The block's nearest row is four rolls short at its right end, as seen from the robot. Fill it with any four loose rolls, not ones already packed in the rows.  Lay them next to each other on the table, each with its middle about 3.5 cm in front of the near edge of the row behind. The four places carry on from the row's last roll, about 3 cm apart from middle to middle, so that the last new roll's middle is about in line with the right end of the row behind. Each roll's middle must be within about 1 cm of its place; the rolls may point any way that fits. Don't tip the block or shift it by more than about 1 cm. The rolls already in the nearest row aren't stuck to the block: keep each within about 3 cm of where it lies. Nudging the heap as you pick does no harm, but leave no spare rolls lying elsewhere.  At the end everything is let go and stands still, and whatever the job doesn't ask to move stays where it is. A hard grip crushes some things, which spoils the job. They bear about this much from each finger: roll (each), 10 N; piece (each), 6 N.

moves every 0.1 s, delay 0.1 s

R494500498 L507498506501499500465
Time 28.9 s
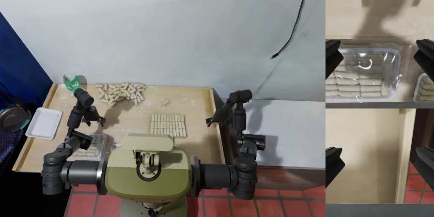C557 R598776391497600501600503499079e623740348 L392782390500600494600500500079e374745353

R489499495501501500500 L515497510502499500465
R475498490503500499500 L531492523506498500474
R463497486504500499500e489502503 L544488535508497501494e519485520
R452498483505499499500e484502504 L553488541509497501507e523480522
R447498482506498499500 L555489543510497501500
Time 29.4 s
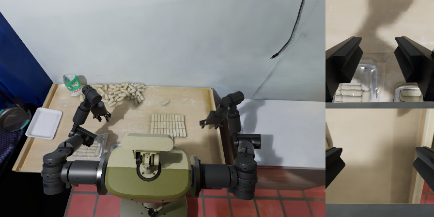C557 R582775386498600508600502498079e617741350 L409777405500600505600499506042e383740359

R444500481507498499500 L556492544510497501500
R444502481507499499500 L557495545510497501500
R447504481506498499500 L557499545510496502500
R448505482506497499500 L556501545511496502500
R452506485506498499500 L545505543508498501500
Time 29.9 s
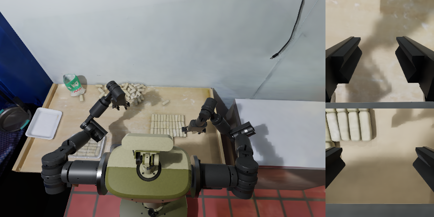C557 R551777376498598520600502501079e608735356 L439776429497597524599499515043e399730367

R457506487506499499500 L533508541504499501500
R471505490504500499500 L519508531e513473511
R483503494e487490507 L512505522e506476509
R494501498e499488507 L504503510
L502500502
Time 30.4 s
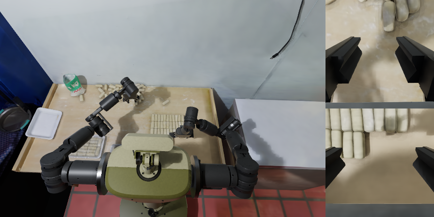C557 R537779372498597526600501502079e596734359 L448779444497596527599499517043e408720371

R502500501 L502500498
R502501501 L501500498
R503501501 L501501498
R502500501 L501501498
hold
hold
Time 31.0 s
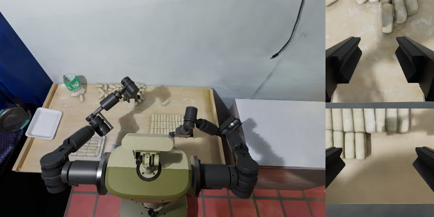C557 R536779372498597525600501502079e596733359 L449779444497596527599499516043e409720370

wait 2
L502509501
L505517501501500500500
L509530501502500501500
L511541502503501501500
L508541504e500510496
L504537506e500503499
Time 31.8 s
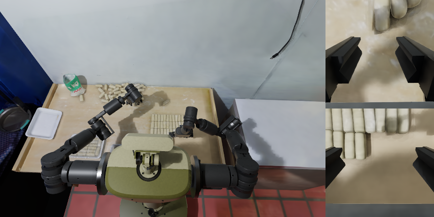C557 R536779372498597525600501502079e596733359 L454795445496595530599499515043e411725368

L500527510
L499520513
L498510514
L499502515
L499499514
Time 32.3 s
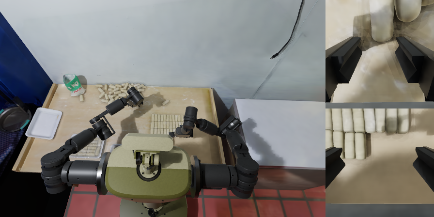C557 R536779372498597525600501502079e596733359 L452804452495595530599500515043e414722369

L499498513
L500499507500500500482
L501499502500499500482
L501499500500499499487
Le495501501
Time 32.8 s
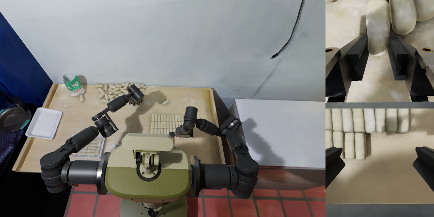C557 R536779372498597525600501502079e596733359 L453804455496595530599499515024e417717370

hold
hold
L500492498
L501484495
L501472494
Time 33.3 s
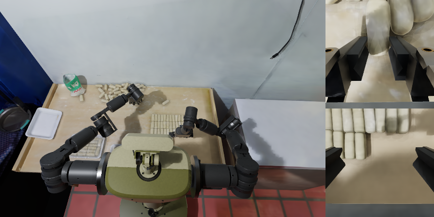C557 R536779372498597525600501502079e596733359 L453800454496595531599499516025e416717370

L500463495
L500468498
L500476499
L500488499
L500497500
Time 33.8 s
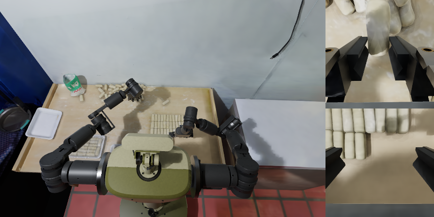C557 R536779372498597525600501502079e596733359 L453786453496595531599499515025e412715372

hold
hold
L502500495500505500500
L503500490500510500500
L506501480500521500500
L509501471500530500500
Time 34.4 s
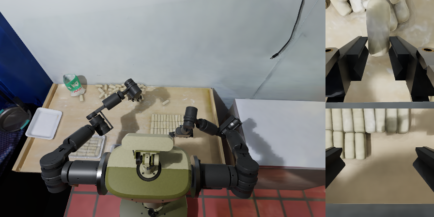C557 R536779372498597525600501502079e596733359 L455785449502595532600499498025e407718371

L509502464500534500500
L511502462500537500500
L511503462499538500500
L511503462499537500500e481514492
L511503462499537500500e486514492
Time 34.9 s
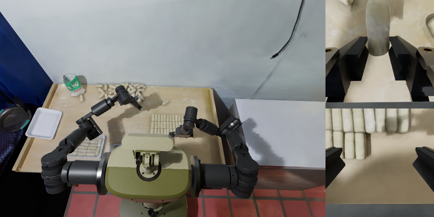C557 R536779372498597525600501502079e596733359 L460786430521595524575500434025e392727369

L512505461499537500500
L511506462500537500500
L511506461499537500500
L511507461499537500500
L512507461499537500500e507507497
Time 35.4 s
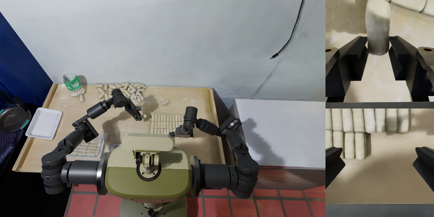C557 R536779372498597525600501502079e596733359 L466789410531595504513500401025e387731366

L510514466499532500500e511512495
L509522471499526500500
L504527484499514500500
L502529494499503500500
L500522498e506518489
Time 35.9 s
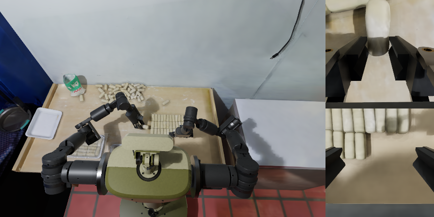C557 R536779372498597525600501502079e596733359 L469799399530595493476500403025e390735364

L500514498e507516490
L501507497500500500514
L500502498500500500514
L500501498500501500511
hold
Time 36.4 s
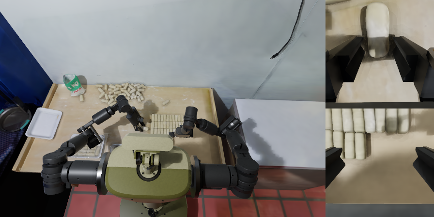C557 R536779372498597525600501502079e596733359 L469803399530595493476500403038e392739362

hold
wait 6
R498500501501498500468 L500491500
R496500501501497500468 L500482500
R491500503500494500475 L486473506500493499512
R486500506500491500495e500488507 L472466511500485499512
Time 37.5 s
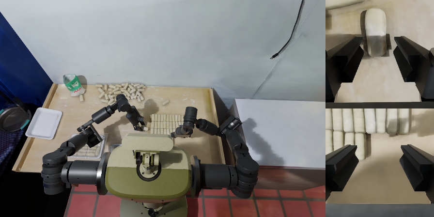C557 R535779373498597526600500507040e595731360 L468796399532595493479500402040e388738362

R480501508501488500506e499485508 L452475517500476499510
R476501510501485500500 L439485521500470497500
R472501511500483500500 L432490523500468498500
R469501512500482500500 L433489523501468498500e465511477
R467502512501481501500 L434489523501467498500e470511476
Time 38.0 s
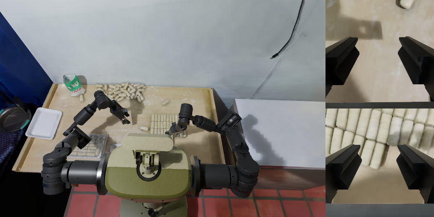C557 R522779379491596525594500535045e593726363 L438786411534593512533500405049e370740355

R467503512501481501500 L434490522501467498500
R468504512501481501500 L433491522502468498500
R467503512501481501500 L433492523502467498500
R467504512500481501500 L432494523502467499500
R467505512500480501500 L433495522502467499500
